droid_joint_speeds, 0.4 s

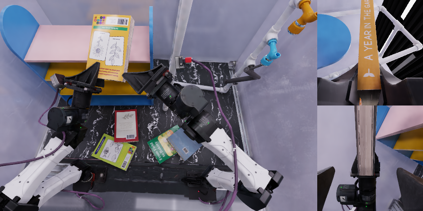R joints 48 75 83 2 -1 63, 267 38 486, 66 74 17, 44 -20 -87, 95. L joints -26 57 48 39 -13 -90, 306 161 484, 85 -17 50, -46 23 86, 22. Camera -28 -41 903, 44 0 -90, 4 -100 2

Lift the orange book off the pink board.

[0.00, 0.00, -0.01, 0.01, 0.00, 0.00, 0.03, 0.00, 0.00, 0.00, 0.00, 0.00, 0.00, 1.00]
